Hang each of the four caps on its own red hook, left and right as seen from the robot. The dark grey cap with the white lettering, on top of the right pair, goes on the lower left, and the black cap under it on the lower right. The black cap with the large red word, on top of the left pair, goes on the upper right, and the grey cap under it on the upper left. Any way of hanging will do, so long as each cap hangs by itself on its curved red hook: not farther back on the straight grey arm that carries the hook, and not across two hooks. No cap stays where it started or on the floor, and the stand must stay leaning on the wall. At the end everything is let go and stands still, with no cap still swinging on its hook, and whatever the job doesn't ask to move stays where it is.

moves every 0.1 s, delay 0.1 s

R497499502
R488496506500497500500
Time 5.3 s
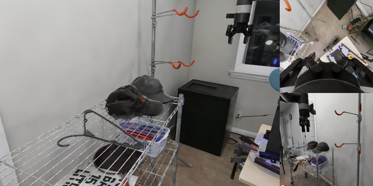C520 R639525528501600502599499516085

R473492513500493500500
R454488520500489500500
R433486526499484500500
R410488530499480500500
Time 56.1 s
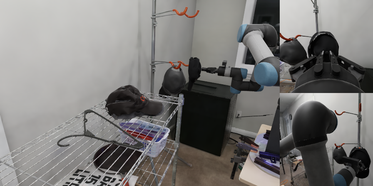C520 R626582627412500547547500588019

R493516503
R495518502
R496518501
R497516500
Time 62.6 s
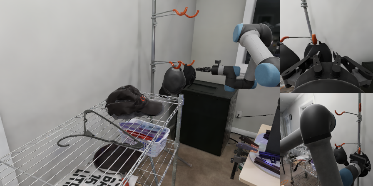C520 R619581639416508554554514583048

R488437517477513495500
R488439508475513494500
R489442498474514492500
R491446486473514490500
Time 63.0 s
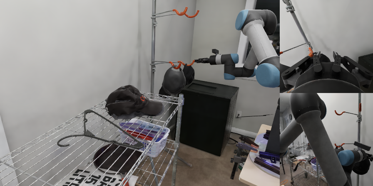C520 R616566644423522560564528572048

R494452473473514489500
R498459460473513487500
R502466447473513485500
R507473434473512483500
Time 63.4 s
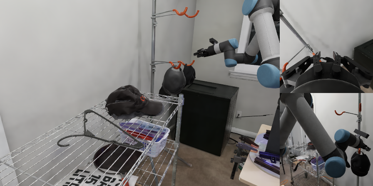C520 R615555638433543561574536556048

R512480423474511482500
R517486414475510481500
R522492406476509480500
R526497402477508479500
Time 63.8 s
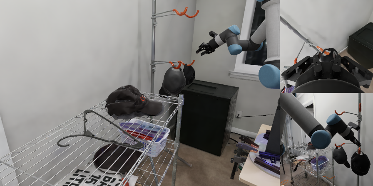C520 R617550620446565554584536541048

R530501399478507479500
R533504399480506479500
R535507402482505480500
R535509407484504481500
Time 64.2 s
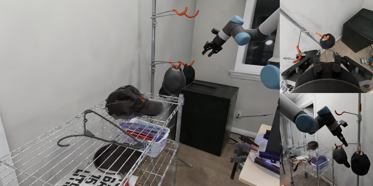C520 R624550596462582543591527530048

R534509414486503482500
R532509423488502484500
R528508434490502486500
R524507447492501489500
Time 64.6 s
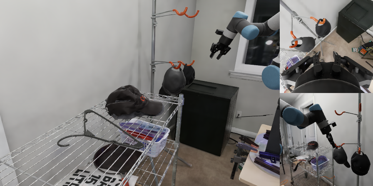C520 R631553577475591534595517525048

R517505461494501492500
R511504475496501495500
R506502485498500497500
R503501492
